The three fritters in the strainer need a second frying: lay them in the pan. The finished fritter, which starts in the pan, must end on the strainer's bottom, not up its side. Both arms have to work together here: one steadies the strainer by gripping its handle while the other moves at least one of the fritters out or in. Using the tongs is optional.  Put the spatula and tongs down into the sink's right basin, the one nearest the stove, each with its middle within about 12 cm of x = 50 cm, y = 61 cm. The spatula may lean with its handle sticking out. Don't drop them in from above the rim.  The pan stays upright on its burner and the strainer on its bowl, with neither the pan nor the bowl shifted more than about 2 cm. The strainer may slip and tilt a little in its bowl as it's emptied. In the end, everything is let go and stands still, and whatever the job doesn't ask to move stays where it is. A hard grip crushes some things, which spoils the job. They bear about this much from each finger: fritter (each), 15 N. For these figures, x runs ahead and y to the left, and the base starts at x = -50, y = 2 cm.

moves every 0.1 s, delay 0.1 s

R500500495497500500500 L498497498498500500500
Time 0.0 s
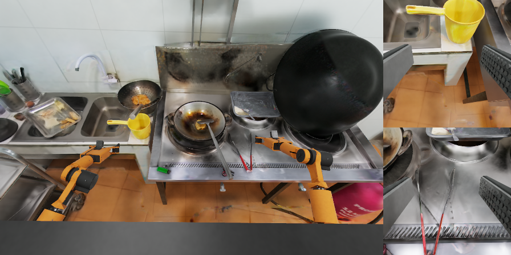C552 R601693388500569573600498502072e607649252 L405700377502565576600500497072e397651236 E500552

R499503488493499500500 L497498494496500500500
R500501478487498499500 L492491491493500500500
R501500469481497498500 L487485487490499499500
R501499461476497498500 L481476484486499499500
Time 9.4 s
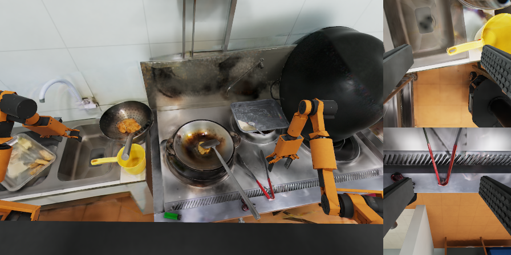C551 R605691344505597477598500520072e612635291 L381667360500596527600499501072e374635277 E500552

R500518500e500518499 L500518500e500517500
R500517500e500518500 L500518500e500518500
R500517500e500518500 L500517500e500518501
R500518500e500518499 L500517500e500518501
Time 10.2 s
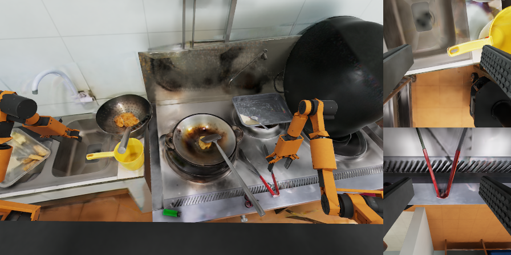C552 R605689341505597477598500520072e612633289 L381665358500596527600499501072e375633275 E500552

R500511500e500512500 L500511500e500512501
R500505500e500506500 L500505500e500506501
R500503500e500504500 L500503500e500503501
R500503501e501504500 L500503500e499504501
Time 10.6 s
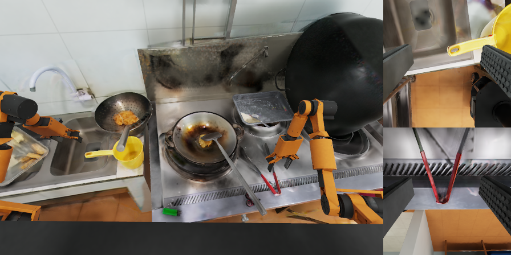C553 R603689336505597477598500520072e609633283 L378665354501596527600499500072e372633272 E500552

R500503500e501505501 L500503500e499504502
R500502500e501506501 L500503500e499505502
R500504500e500505500 L500503500e499504501
R500503501e500504500 L500502500e500503501
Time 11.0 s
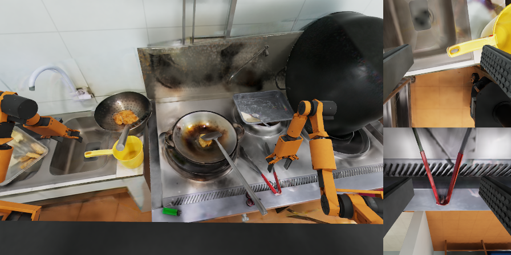C553 R603689336505597476598500520072e609633283 L379665354501596527600499500072e372633272 E500552

R500502500e500504500 L499503500e500504501
R500502500e501505500 L500503500e499504501
R500503500e501506500 L500503500e499505502
R500504500e500505499 L500504500e499504501
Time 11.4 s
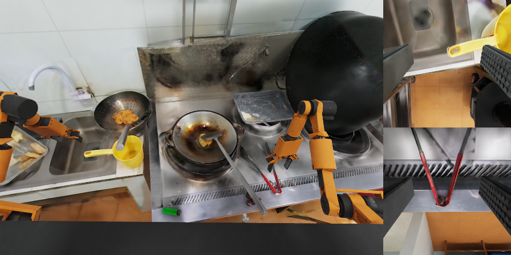C553 R603690336505597476598500520072e609633283 L379666354501596527600499500072e372633272 E500552

R500502500e500504500 L500503500e499503501
R500502500e501505500 L500502500e499503502
R500503500e501505500 L500502500e499504502
R500503500e500504499 L500502500e500503501
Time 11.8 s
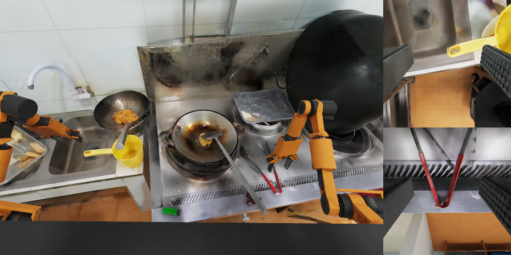C552 R604690337504597476598500519072e610633285 L380666358501596527600499500072e373634275 E500552

Re500501499 Le500501500
Re500501499 Le500500500
Re500501499 Le500500500
Re501501499 Le500501500
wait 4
R499505498 L506498502500501500483
R499510497 L513495504500502500483
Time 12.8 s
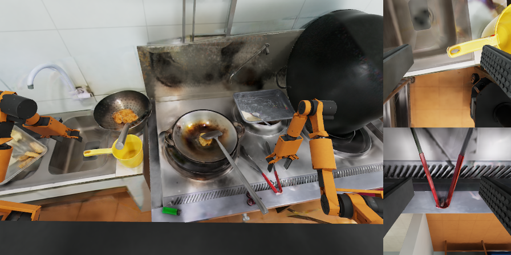C552 R604690338504597477598500519072e610634284 L381665358501596527600499499068e374633277 E500552

R497521493 L528488508500504500488
R495529491 L541482512501505500500
R496528490499501500500 L552477516501507500500
R498524492 L558474517501508500500
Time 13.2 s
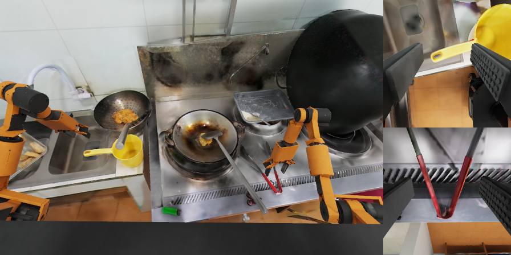C552 R603700335504597477598500518072e609636280 L397658362503596527600499492054e381631285 E500552

R500520494 L560472518501508500500e540487535
R501518495 L560473518501508500500e542485533
R501511497500500500460 L562476513501509500500
R500505498500500500460 L564478508501509499500
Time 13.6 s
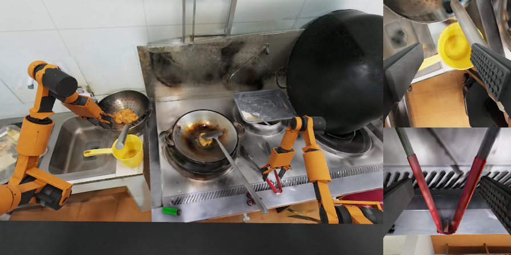C552 R603706333504597476598500518063e609638277 L422648369506596528598500480054e397626298 E500552

R500502500500500500460 L565485499502510499500
R500501500500500500460 L566490491502511499500
R500500500500500500473 L564498480502510499500
R500501500500500500476 L562503474503510499500
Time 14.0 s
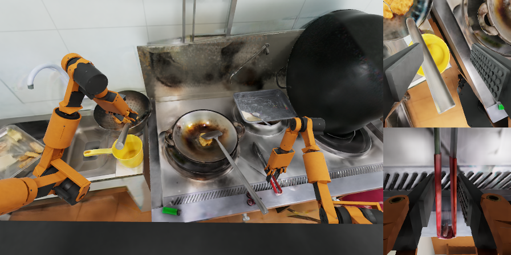C552 R603707333504597477598500517025e609638277 L450643365512595529594499466054e411624301 E500552

R500501500500500500476 L555505473503510499500
R500500500500500500476 L548505476502509499500
L533504483501506499500e506502498
L521502490501503499500e497500502
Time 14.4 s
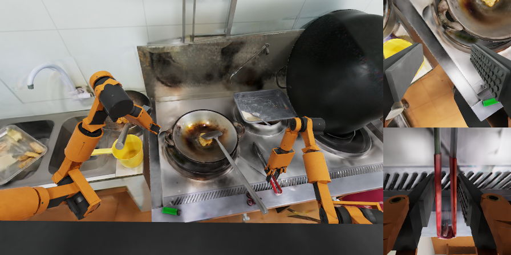C552 R603707333504597477598500517025e609638277 L470645355516594530589499454054e419626298 E500552

L508501496
L502501499
hold
hold
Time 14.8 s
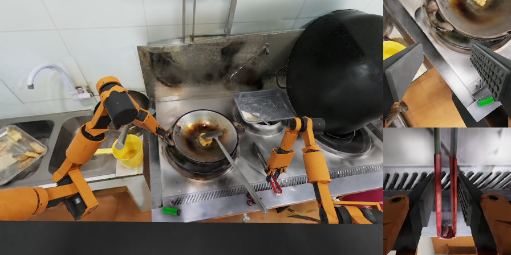C552 R603707333504597477598500517025e609638277 L472645354517594531588499453054e419626298 E500552

R500494500 L502500499
R500488499 L504501498
R500474499 L506501497500501500500
R500462500 L507501496501502500500e493498504
R499452502 L511501493501502499500e493498504
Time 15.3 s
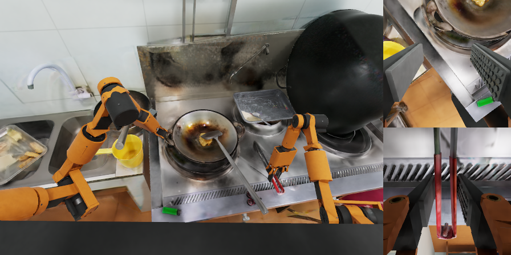C552 R603697332504597476598500518025e609637279 L474646353518594531588499452054e419626298 E500552

R498447501 L513502492501503500500
R486449504501504500490 L517502490501503500500
R475452506502508500490 L520501489501503499500
R458465508504512500490 L523502487501504499500
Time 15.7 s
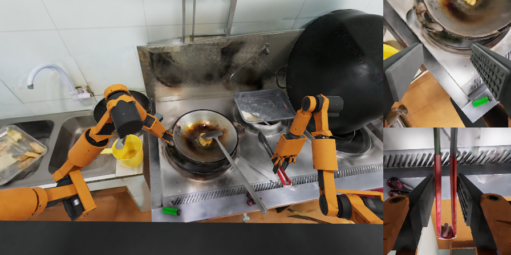C552 R597676333503597477599500512025e605633286 L480646349519593532586500449054e420626298 E500552

R447478510504515499490 L525502485501505499500
R440487510504515500490 L526503485501505499500
R438490510505517500490 L526503485501504499500
R438492510504517500490 L526502484502504499500
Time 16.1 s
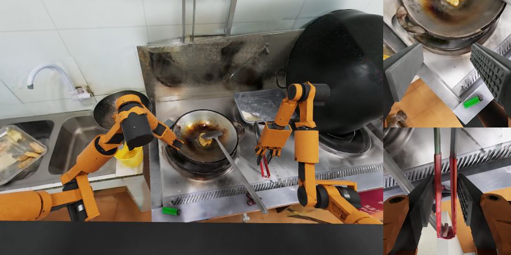C552 R574669337499598483599498486025e588630290 L491647343523592532582499443054e425628296 E500552

R438492510504516500490 L526502484502504498500
R438492511505516499490 L524503486501504499500
R438492510504516499490 L522502488501504499500
R438492510504516500490 L518501490501503499500
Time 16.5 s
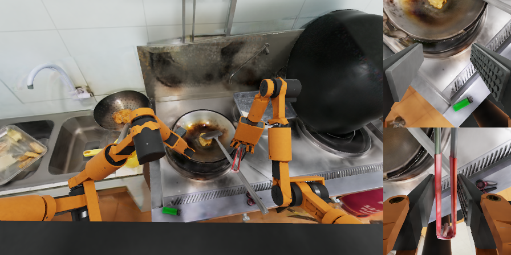C552 R548666342497599490592499460025e569627290 L501648337526591532579499438054e430628293 E500552

R439492510505516500490 L515502491501502499500
R446493508504514499490e472487501 L512501493
R454493507503512499490e481487504 L509501494500502500500
R471495506502508500490 L507501496
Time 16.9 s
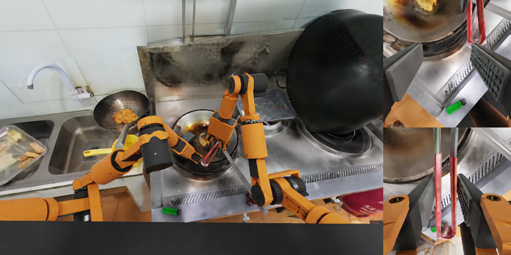C552 R526663346496600496580501440025e555622290 L506648334527590533577499437054e432629292 E500552

R481497503501504500490 L505501497
R492499502 L503500499
R497499501e505501503
Re506502503 Le502503496
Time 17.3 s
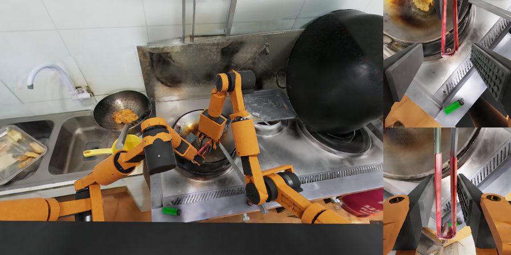C552 R520662347496600497578502437025e552619291 L507649333528591532577499436054e433629292 E500552

Le501503496
hold
hold
hold
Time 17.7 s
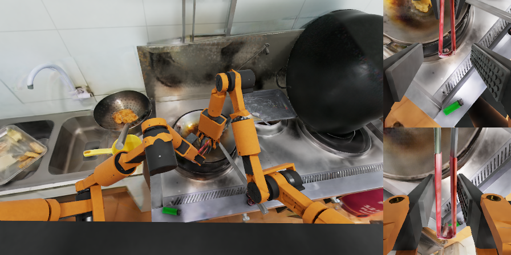C552 R521662347496600497578501437025e553619291 L508648333528590532576499436054e434629291 E500552

hold
L502507502
L504514505
L508522508
L509528511
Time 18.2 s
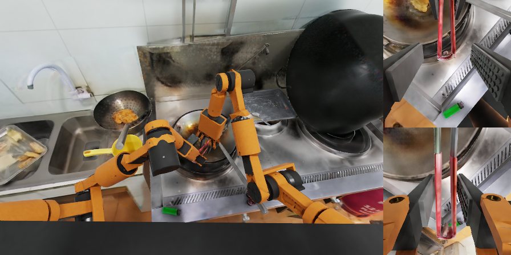C552 R521662347496600497578501437025e553619291 L510654335528590532576499435054e433630290 E500552

L508526510
L507523508e501509487
L504513505500500499460e504508487
L502505500500500499460
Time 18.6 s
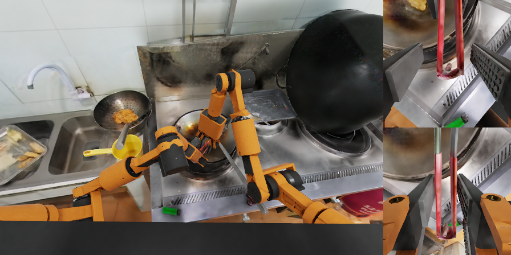C552 R521662347496600497578501437025e553619291 L512663338528591532576499435044e432632287 E500552

L500501500500500500460
L500500500500500500470
L500500501500500500470
L500500500500500500470
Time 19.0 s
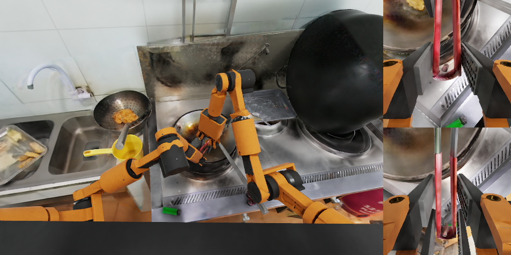C552 R521662348496600498578502437025e553619291 L513663338529590532577499436030e432633286 E500552

hold
Le503502496
Le503502496
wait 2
R500500500500500500534
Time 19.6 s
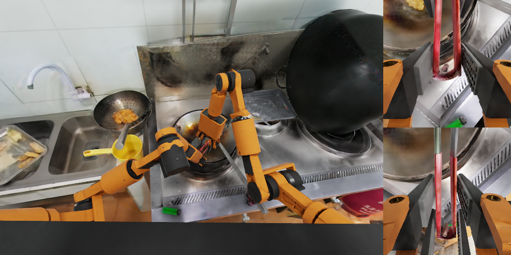C552 R521662348496600497578501437025e553619291 L513663338529590532577499436030e433634285 E500552

R500500500501500500534
R500500500500501500531
R501500500500501500512e511502507
R500498500e513501508
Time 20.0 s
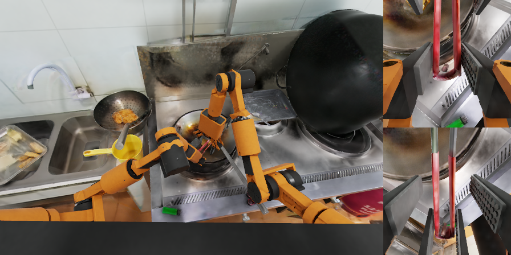C552 R520662347496600497578502437057e554619292 L512663338528590532576499435030e433634285 E500552

R502496501
R500482500
R501470500
R511474500500490500500e516491518 L497499502
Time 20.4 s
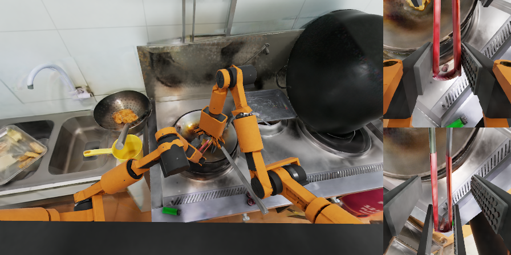C552 R522655347496600497578501438057e558618296 L512663338528590532576499436030e433634285 E500552

R522483498500480500500e528498518 L494498503
R532502497500475500500 L481495508499497501490e495501501
R533517495500472500500 L469492514499495501490e490500504
R535523494500472499500 L455488520498493501490
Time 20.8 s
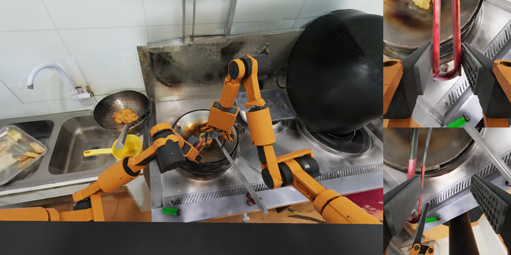C552 R532654346497600496596502471057e568619299 L505660341527591532579499439030e430633287 E500552

R535523494500472500500 L445486524498493502490
R535523494499472500500 L442484526498492502490
R535523494499472499500 L441484527498492501490
R531520494500475499500 L441484527498492501490e467488521
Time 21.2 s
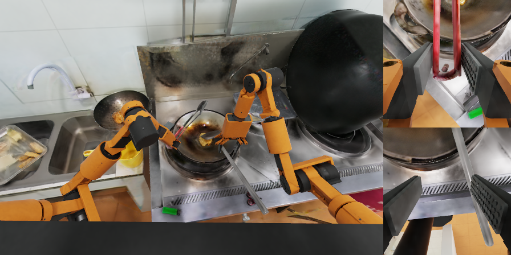C552 R546663344500600495599501515057e583625298 L481654352521592532585498448030e421631293 E500552

R527517494500478500500 L441484526497491502490e466486522
R518512495499485500500 L440483527497491502490
R512508497499492499500 L441483527498492501490
R505505498499496500500 L438487523498492501490
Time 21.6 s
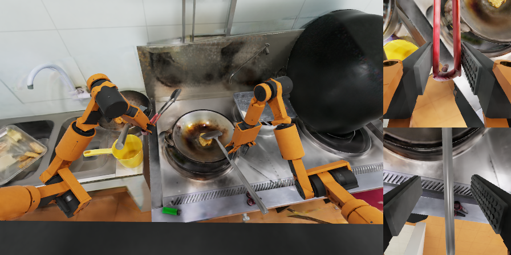C552 R554668343501600496592501539057e592627296 L456647363515594530591498459030e408625299 E500552

R502502498 L437489519498492501490
R500501497 L435494513498492501490
R500501498 L434498509499492501490
R500501498 L433503502499492501490
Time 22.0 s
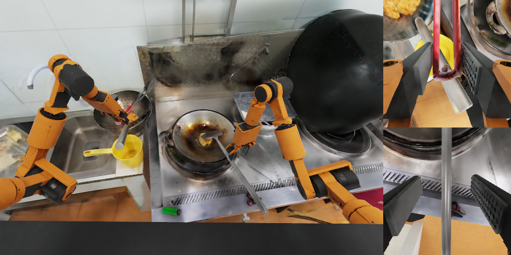C552 R555668343501600496592501540057e593627296 L429644369510595529596499471030e394623300 E500552

R500501498 L434507496499492501490
L434511491500492501490e468510477
L435513489500493500490e470511473
L436515488500493500490
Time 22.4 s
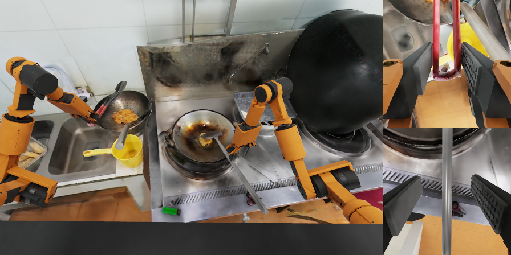C552 R554668343501600495592501540057e593627296 L401648367506595530598499481030e379625293 E500552

L436514488500493500490
L435515488500493500490
L435516489500493500490
L439524490500494500490
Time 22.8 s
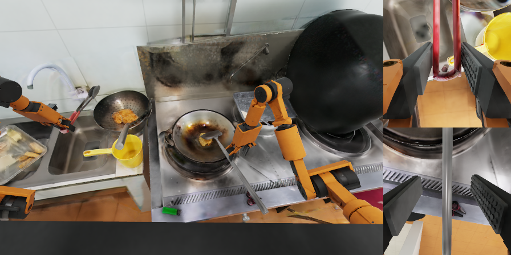C552 R554669342501600495592501540057e593627296 L374654362503595531600499491030e367627280 E500552

L442531492501494500490
L451543495502494500490
L460552499502496500490e500514469
L473560502503498500490
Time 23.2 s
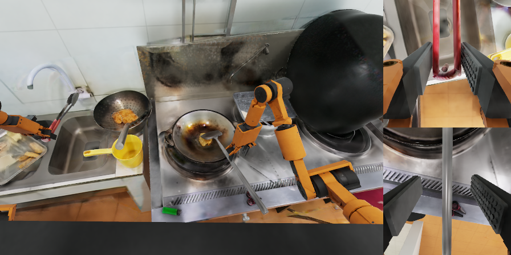C552 R554669342501600495592501540057e593627296 L353671361501594533600500497030e361631267 E500552

L482563506504498500490
L491566507503499500490
Re496502497 L495566509503499500490
Re496502497 L497565510504500500490
